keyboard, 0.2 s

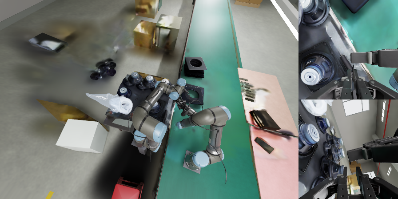R 307 1054 673, -67 0 74, 18 -97 16, 23. L 273 1042 655, 0 100 0, 68 0 -74, 7. Camera 1304, 1 84 55, 100 -1 0

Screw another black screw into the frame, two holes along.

L> d4 w4 x7
